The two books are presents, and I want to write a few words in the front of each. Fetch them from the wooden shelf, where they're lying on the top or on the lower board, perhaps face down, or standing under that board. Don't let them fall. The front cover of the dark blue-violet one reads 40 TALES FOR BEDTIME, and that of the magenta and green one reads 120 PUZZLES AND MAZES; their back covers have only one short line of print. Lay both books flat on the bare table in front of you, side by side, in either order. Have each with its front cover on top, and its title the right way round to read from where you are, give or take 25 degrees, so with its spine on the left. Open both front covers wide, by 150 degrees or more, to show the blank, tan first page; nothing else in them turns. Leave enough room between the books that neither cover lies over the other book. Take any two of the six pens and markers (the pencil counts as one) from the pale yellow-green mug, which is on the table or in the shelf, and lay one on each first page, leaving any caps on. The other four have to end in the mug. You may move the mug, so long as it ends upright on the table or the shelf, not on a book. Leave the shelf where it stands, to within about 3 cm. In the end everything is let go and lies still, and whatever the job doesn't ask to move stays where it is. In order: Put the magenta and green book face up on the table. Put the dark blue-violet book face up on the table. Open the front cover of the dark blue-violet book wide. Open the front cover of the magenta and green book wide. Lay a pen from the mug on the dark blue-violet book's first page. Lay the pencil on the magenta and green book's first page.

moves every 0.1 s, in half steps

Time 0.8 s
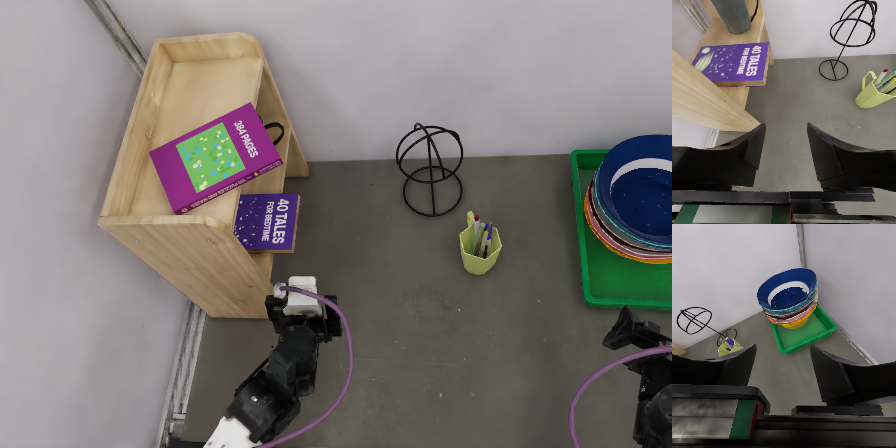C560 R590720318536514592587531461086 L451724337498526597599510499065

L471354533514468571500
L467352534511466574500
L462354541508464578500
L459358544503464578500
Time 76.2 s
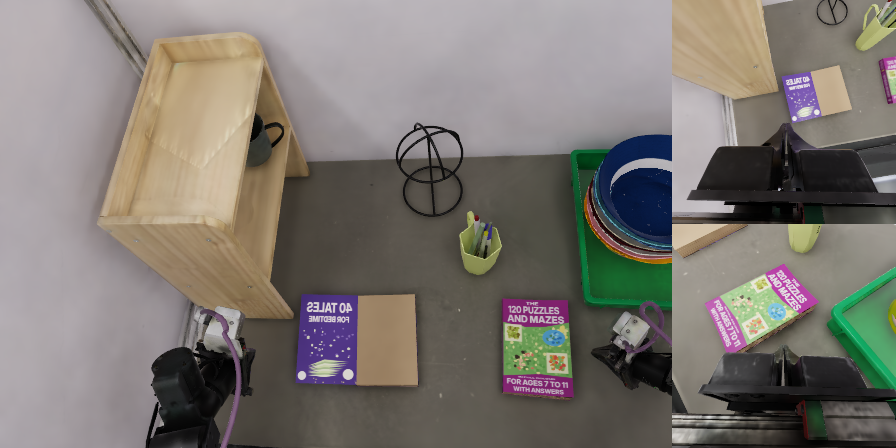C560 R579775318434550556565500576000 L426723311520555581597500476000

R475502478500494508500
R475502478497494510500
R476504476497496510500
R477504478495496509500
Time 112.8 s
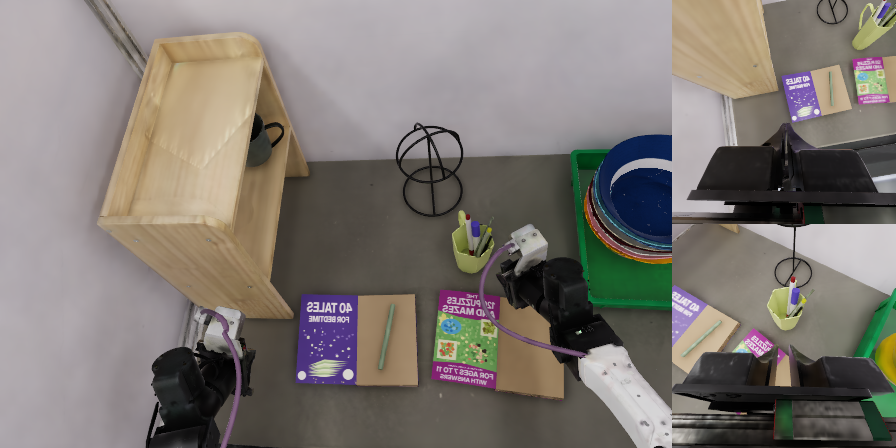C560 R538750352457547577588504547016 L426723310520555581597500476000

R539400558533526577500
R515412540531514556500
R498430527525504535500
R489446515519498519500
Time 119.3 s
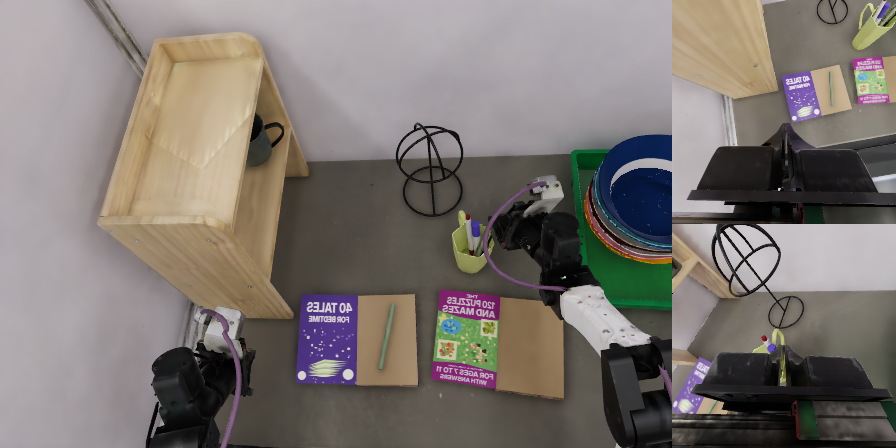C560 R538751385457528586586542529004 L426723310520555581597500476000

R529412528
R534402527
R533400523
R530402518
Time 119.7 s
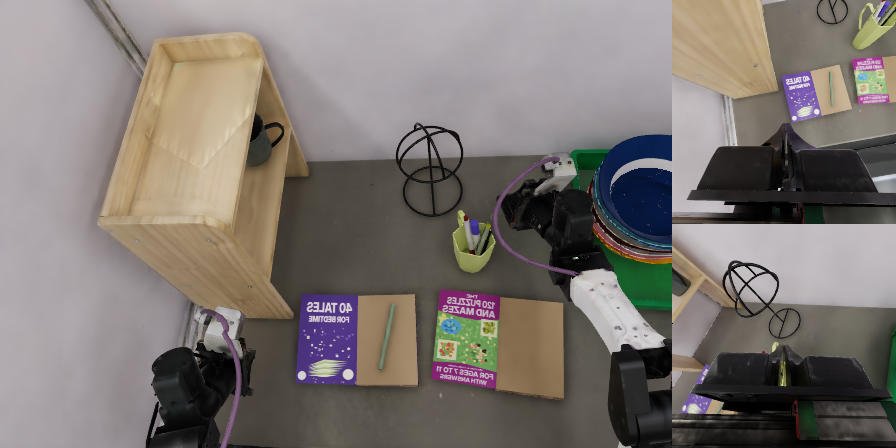C560 R543740391458527587586542529004 L426723310520555581597500476000

R526396512
R521392506
R513376500497496497496
R507366492496496499496
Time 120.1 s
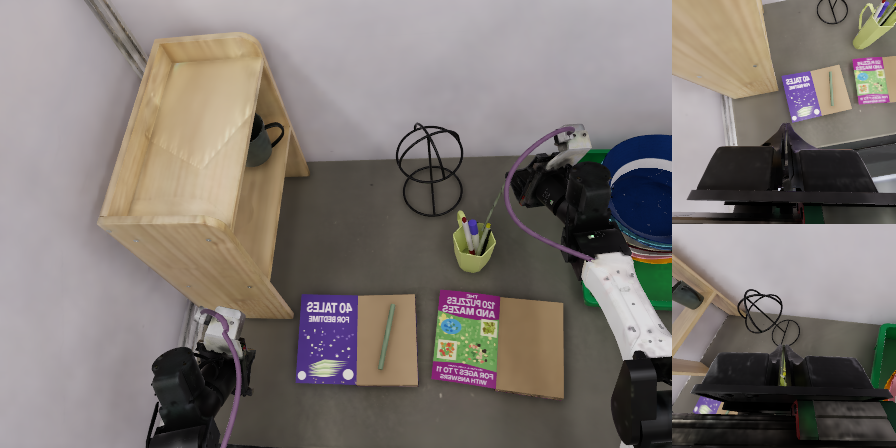C560 R545723395458525587586541529004 L426723310520555581597500476000

R504378487494496498496
R503404484492496498496
R503456484488496498496
R502496486486496498496
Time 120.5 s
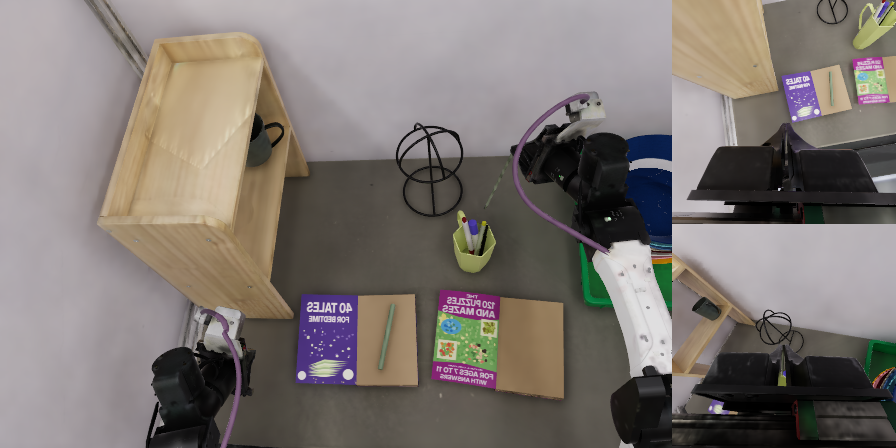C560 R546705395458523588586541531004 L426723310520555581597500476000

R502520488486496498496
R503520490489496496496
R502504492494496498496
R502494492
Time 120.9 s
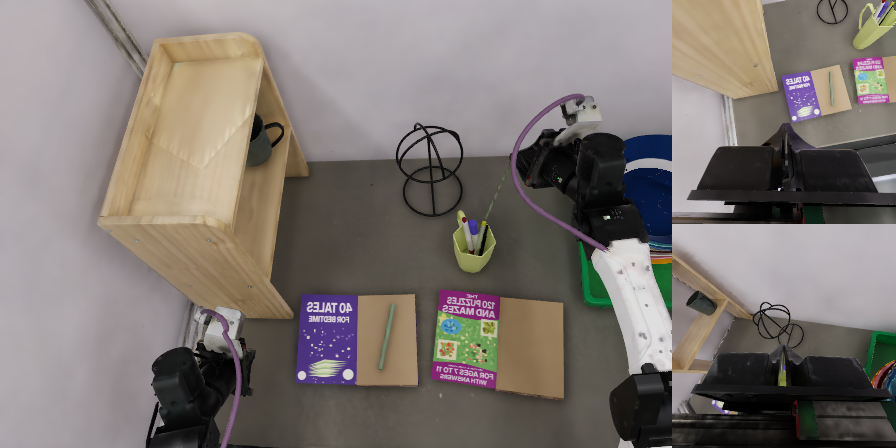C560 R545709394457529586586542528004 L426723310520555581597500476000

R504486495
R503486497
R502490499
R501494498
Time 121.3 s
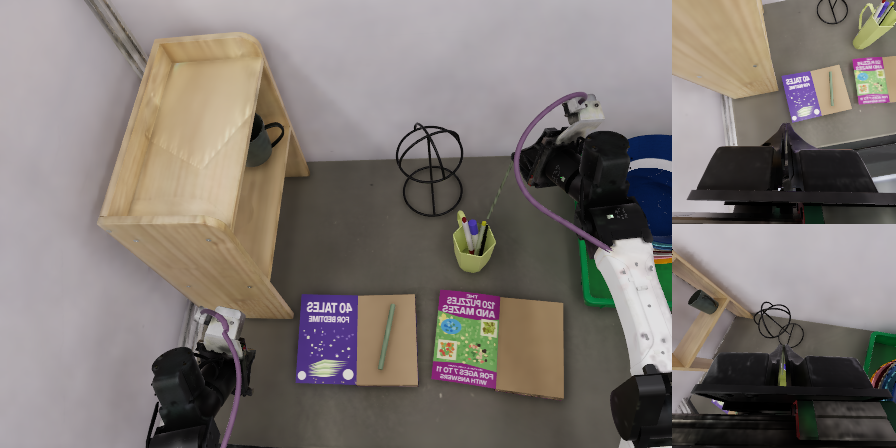C560 R546708393457528585586542530004 L426723310520555581597500476000

R498496499
R500496500
R500494500
R500496500
R500496500
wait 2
R502516488490502497496
R504534474481504494496
R509570450462508488496
R513598429448512484496
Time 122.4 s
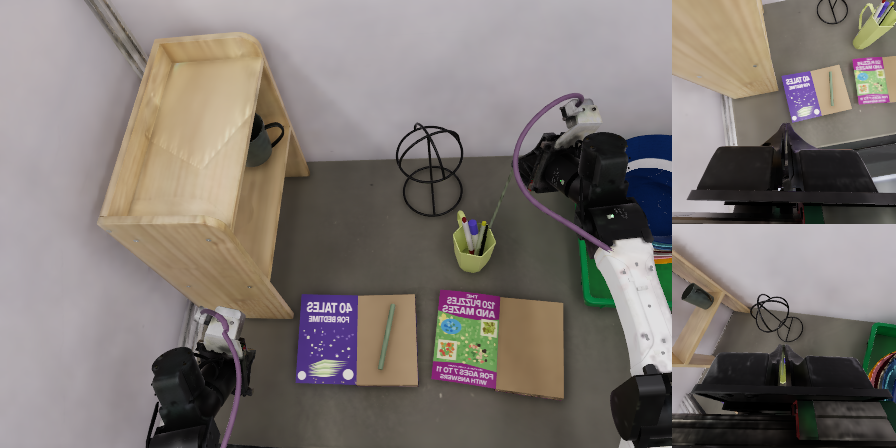C560 R547713391458537583587543525004 L426723310520555581597500476000

R519620410435514480496
R518632395429514478496
R516640381424512475496
R515644377423510472496
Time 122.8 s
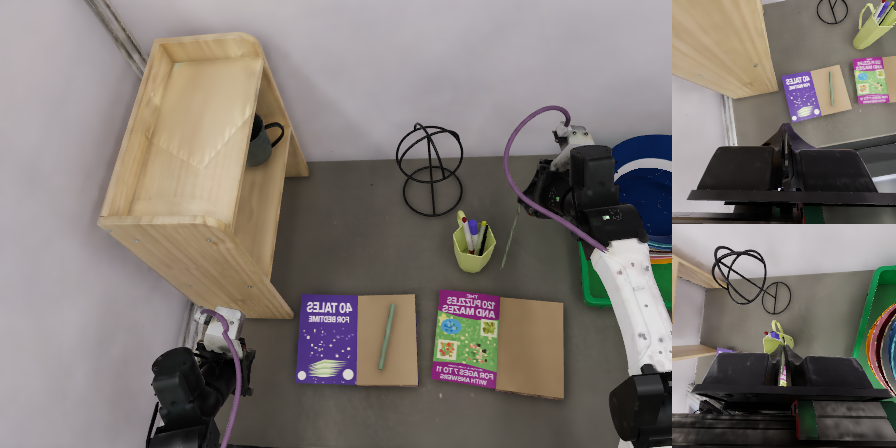C560 R550730380467564570592540507004 L426723310520555581597500476000

R518644374421508472496
R520650374420508469496
R522664375414508467496
R522676373410506466496
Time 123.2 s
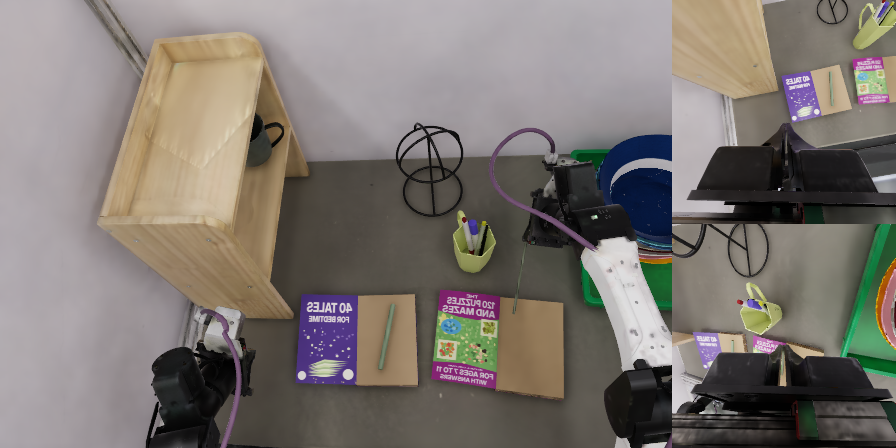C560 R552747367478585547596529493004 L426723310520555581597500476000

R520674372410504466496
R522658373414504467496
R519624389431504473496
R516600407442502476496
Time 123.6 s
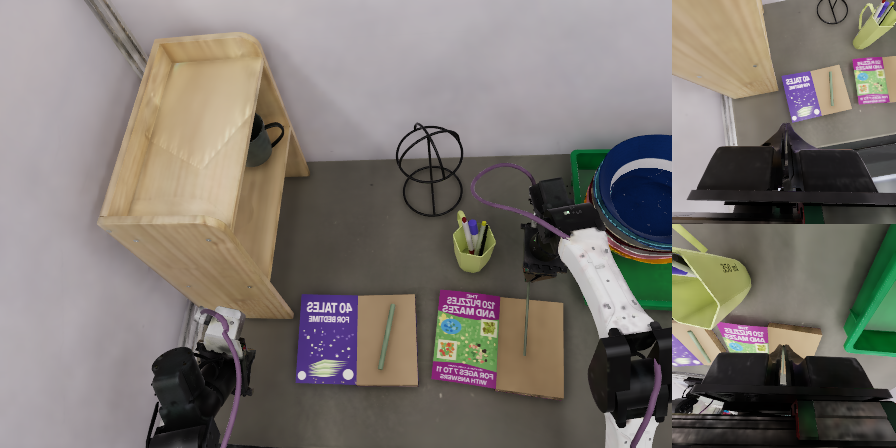C560 R554768355489598516598513486004 L426723310520555581597500476000

R513578424455502482496
R509566436463502484496
R509564444466502488496
R506564447468502488496
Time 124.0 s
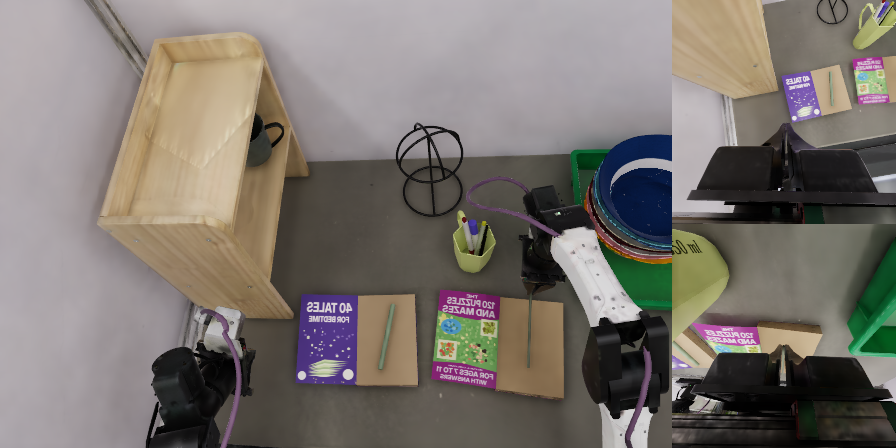C560 R555775351493600506598508485004 L426723310520555581597500476000

R506566447468502488496
R506566447468502488496
R505552449472502489496
R505538451476502490496
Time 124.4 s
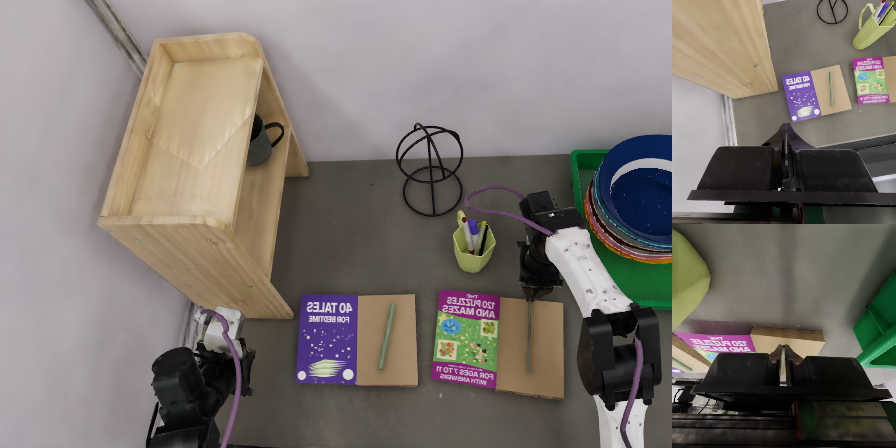C560 R555781350494600500599506484004 L426723310520555581597500476000

R503526455480502492496
R503520455480502492496
R503520455481502492496
R503520455481502492496
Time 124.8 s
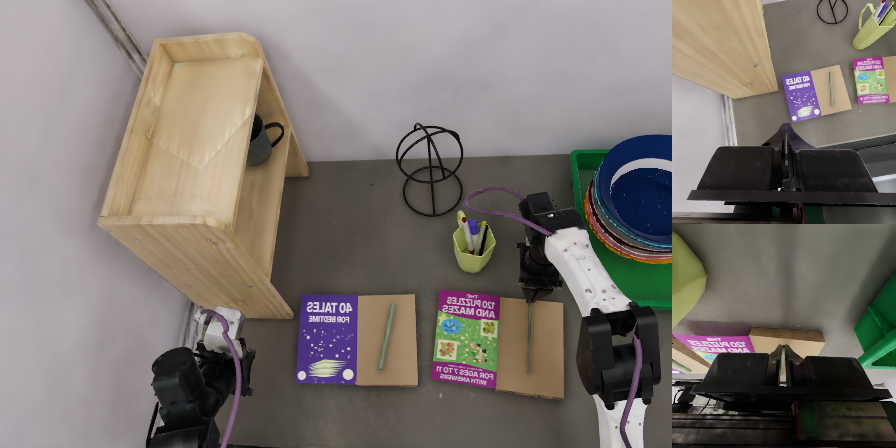C560 R555782349495600498599505483004 L426723310520555581597500476000

R502518461483502493496
R502510473487500494496
R502504486492500498496
R502504492
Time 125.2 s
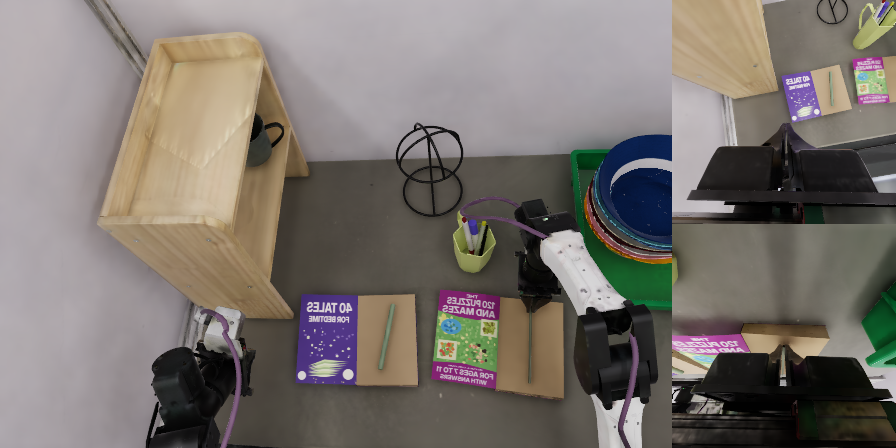C560 R555784344498600492599501483004 L426723310520555581597500476000

hold
hold
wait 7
R499498502502500501516
R499498502502500501516
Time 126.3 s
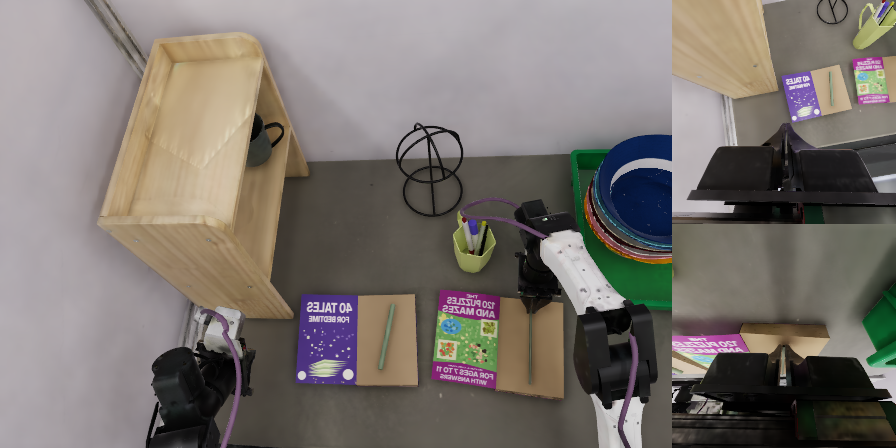C560 R555784344498600491599501483005 L426723310520555581597500476000

R499498502502500501515
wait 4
R499484502
R501466504
R500450506
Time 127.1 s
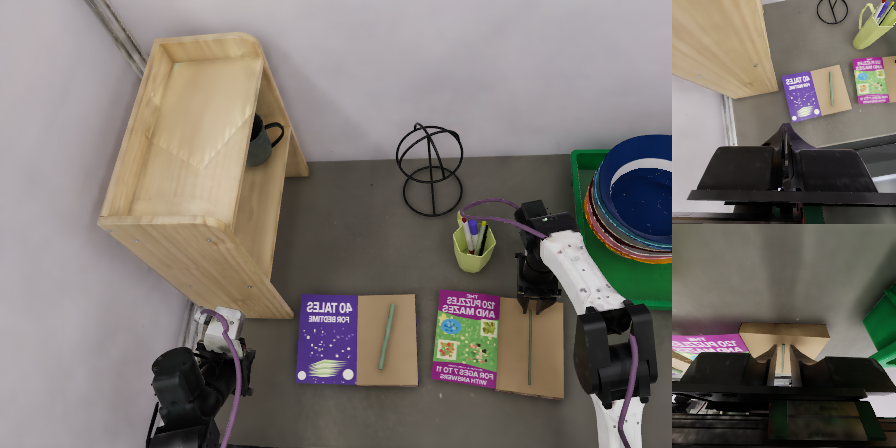C560 R555784344498600490599500483019 L426723310520555581597500476000

R500432508
R503408505508498500500
R506392494510498501500
R521382473526494504500
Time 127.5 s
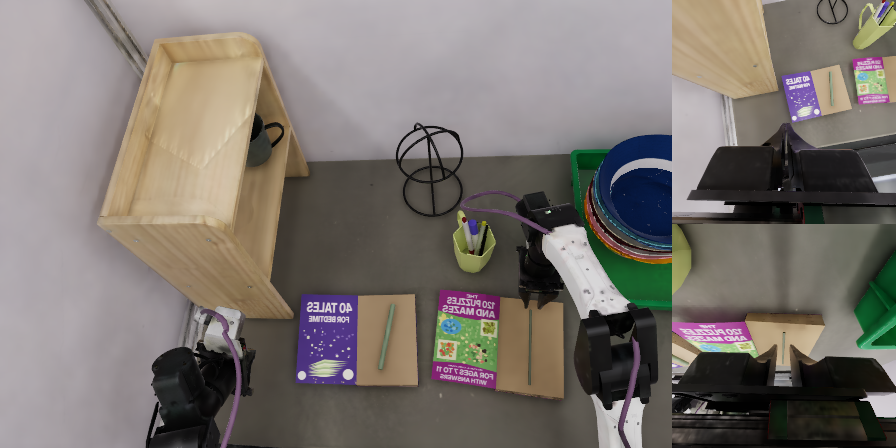C560 R555777344498600491599501483019 L426723310520555581597500476000

R533370460546492508500
R546366451564488509500
R552374461577488509500
R551392476584488505500
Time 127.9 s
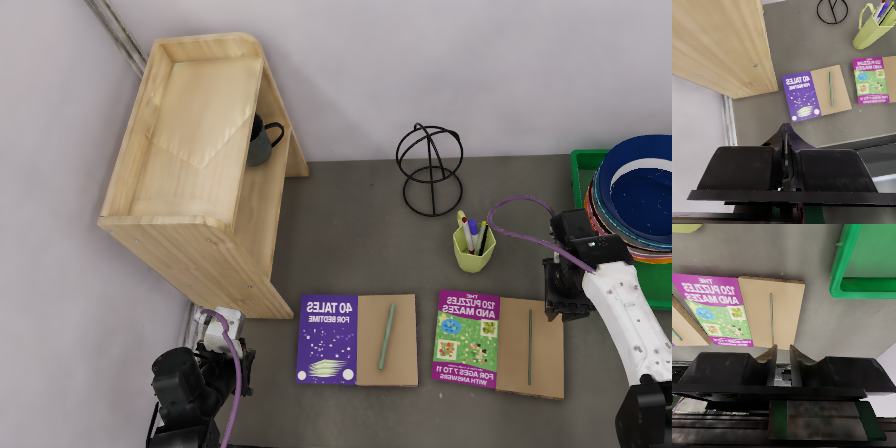C560 R563758331495599514599507487019 L426723310520555581597500476000

R550408480584486501500
R554416475583490496500
R557414471584492492500
R567418460581500487500
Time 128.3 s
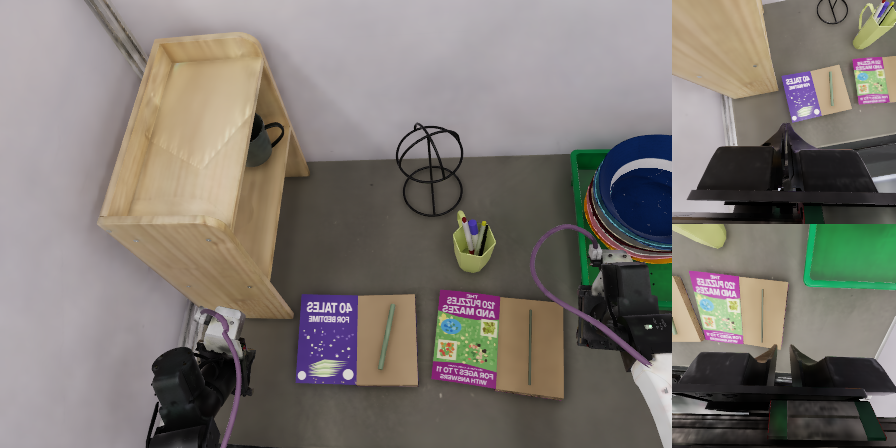C560 R572748320496588547599509491019 L426723310520555581597500476000

R573424451576504484500
R580440443567514481500
R584456438556520480500
R571468446544522480500
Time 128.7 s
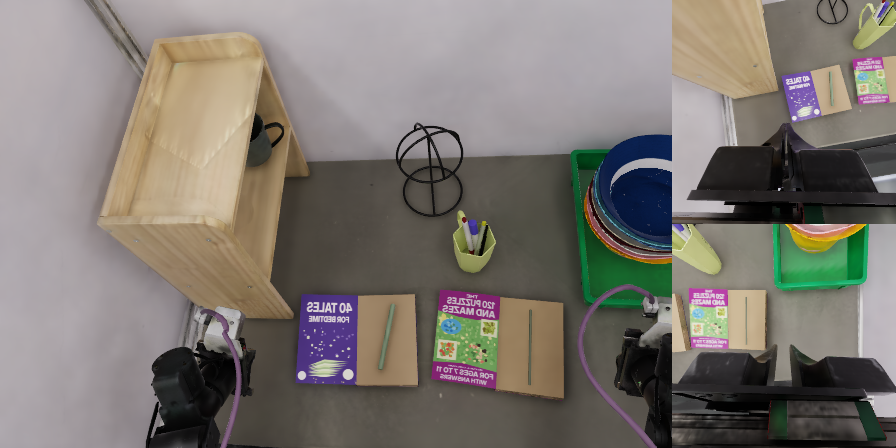C560 R584742307509570570598505482019 L426723310520555581597500476000

R558472459535520481500
R533476487523508486500
R519478506516502490500
R509484517511496493500
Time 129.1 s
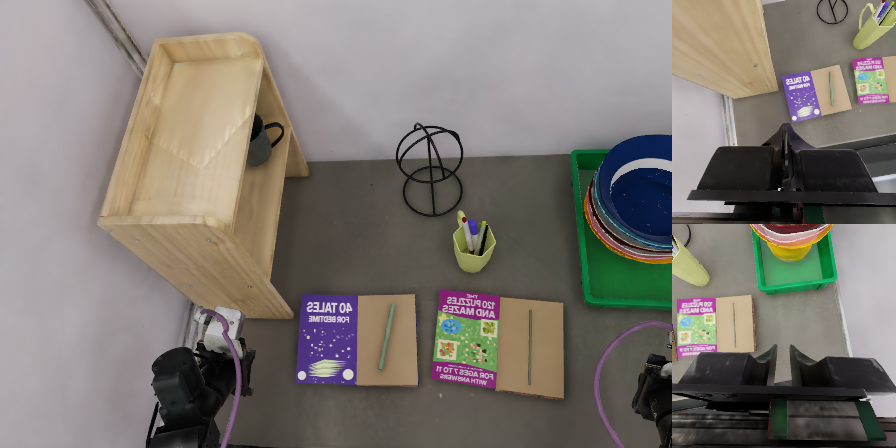C560 R590740301518563576597502475019 L426723310520555581597500476000

R504484520510496495500
R504484520510496495500
R504480520512496495500
R505482518509498497500
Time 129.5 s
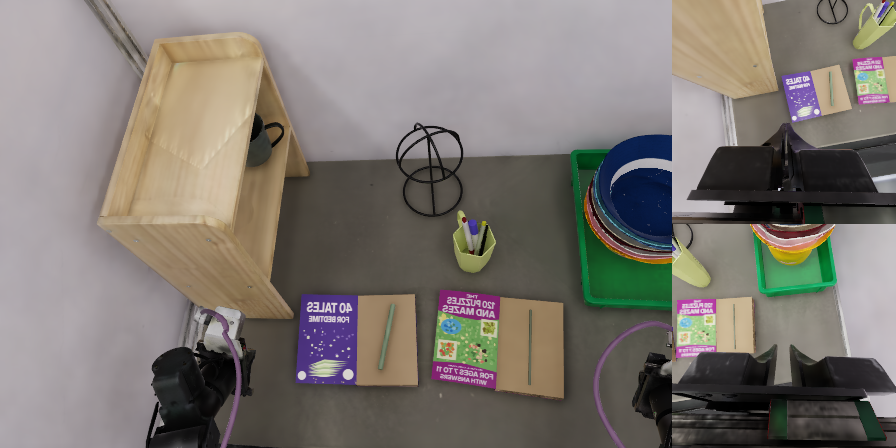C560 R590739302518561577597501476019 L426723310520555581597500476000

R504486514507498498500
R502492507
R501496504
hold
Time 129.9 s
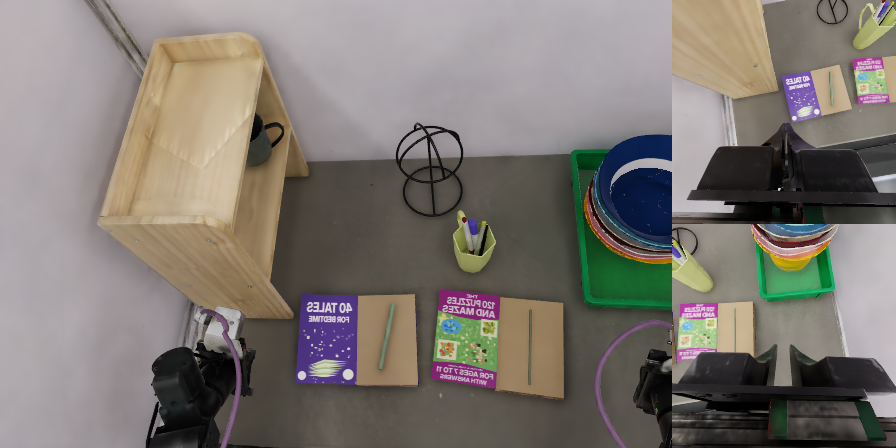C560 R590738303518559579597501477019 L426723310520555581597500476000

hold
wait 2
L500500500500500500540
L500500500500500500540
L500500500500500500540
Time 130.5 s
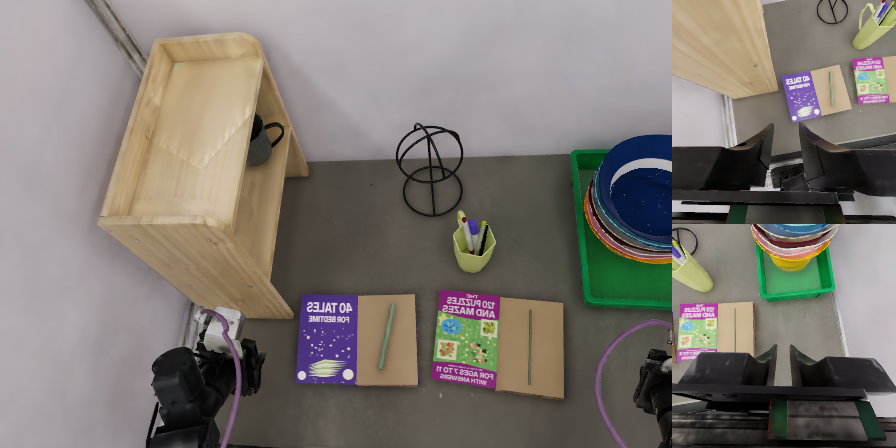C560 R590738303518559579597501477019 L426723310520555581597500476040

L500500500500500500540
L500500500500500500540
L500500500500500500532
L500500500500500500509
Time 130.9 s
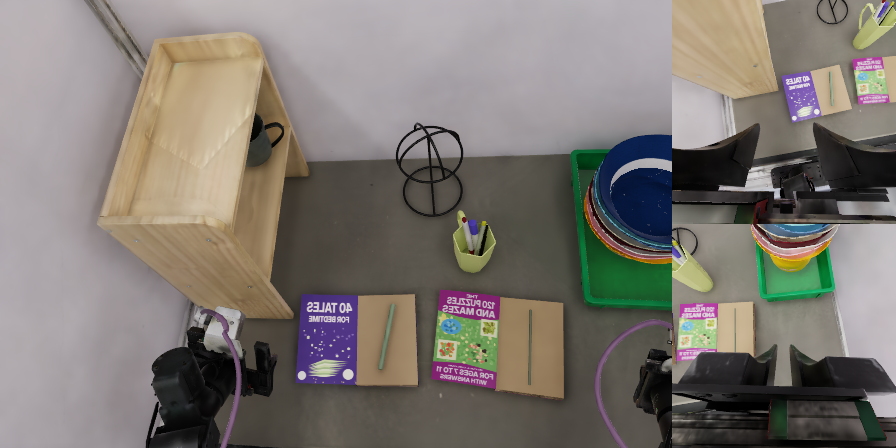C560 R590738303518559579597501477019 L426723310520555581597500476084

hold
hold
hold
hold
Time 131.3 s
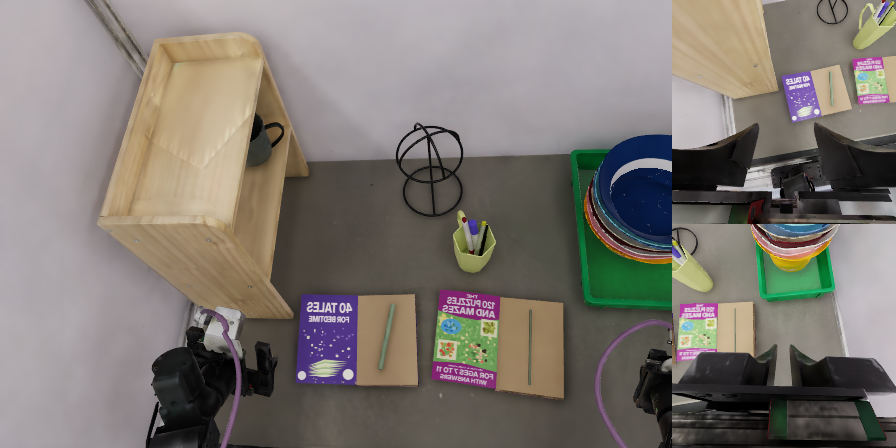C560 R590738303518559579597501477019 L426723310520555581597500476086

hold
hold
hold
hold
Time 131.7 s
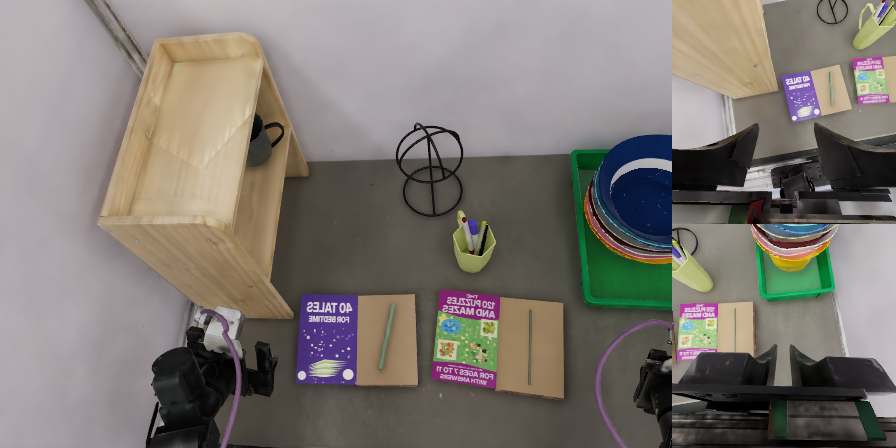C560 R590738303518559579597501477019 L426723310520555581597500476086

hold
hold
hold
hold
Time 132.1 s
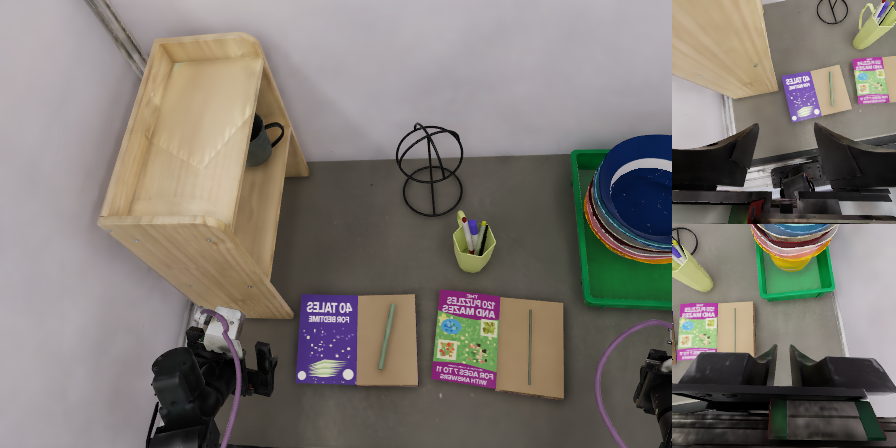C560 R590738303518559579597501477019 L426723310520555581597500476086

done
